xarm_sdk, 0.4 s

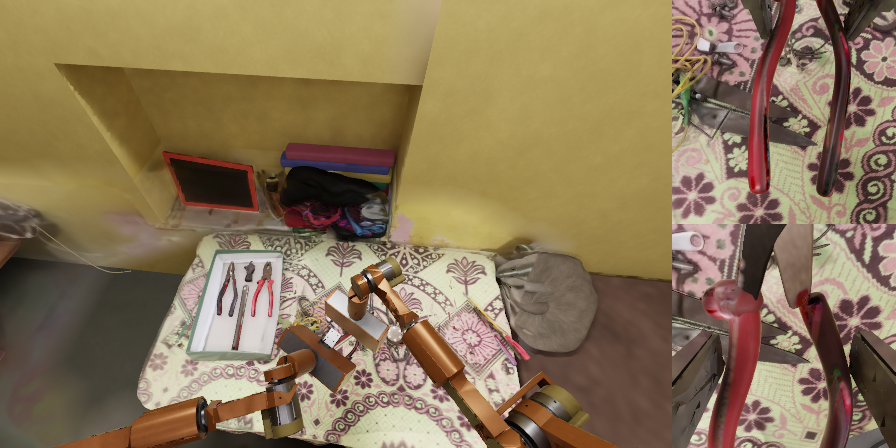R 548 -45 141, -1 0 -100, -62 -79 1, 45. L 500 8 192, 40 -31 -86, -60 -80 1, 84. Base. Camera 255 1 995, 62 0 -78, 1 -100 0
right.set_servo_cartesian([547.7, -45.0, 141.0, 179.7, 0.6, -38.1])
right.set_gripper_position(450)
left.set_servo_cartesian([500.4, 7.6, 191.6, 179.4, -30.4, -36.3])
left.set_gripper_position(850)
base.move(0.0, 0.0, 0.0)

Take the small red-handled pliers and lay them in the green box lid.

right.set_servo_cartesian([551.5, -50.1, 140.8, 179.6, 0.0, -38.3])
right.set_gripper_position(0)
left.set_servo_cartesian([492.9, -4.8, 192.1, 179.8, -30.5, -38.2])
left.set_gripper_position(847)
